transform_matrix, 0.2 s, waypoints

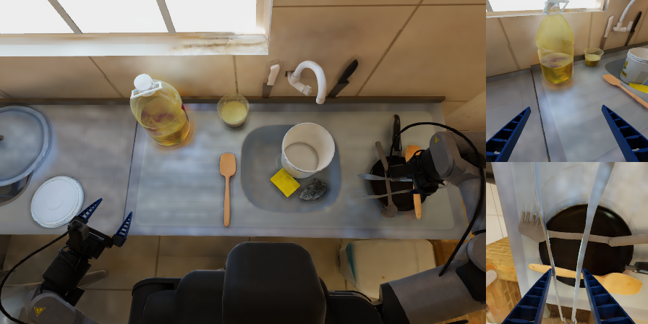R 344 -518 106, -13 -7 -99, 99 6 -13, 46. L 245 412 182, 89 -36 -27, -38 -93 -1, 101. Camera 137 2 999, 30 3 -95, 1 -100 -3
right matrix: -0.071 0.989 -0.128 0.344 0.995 0.062 -0.072 -0.518 -0.064 -0.132 -0.989 0.106; gripper: 0.046
left matrix: 0.243 -0.376 0.894 0.245 -0.110 -0.927 -0.360 0.412 0.964 -0.011 -0.266 0.182; gripper: 0.101

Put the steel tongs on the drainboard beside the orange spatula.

right matrix: -0.071 0.989 -0.128 0.344 0.995 0.062 -0.072 -0.517 -0.064 -0.133 -0.989 0.108; gripper: 0.001
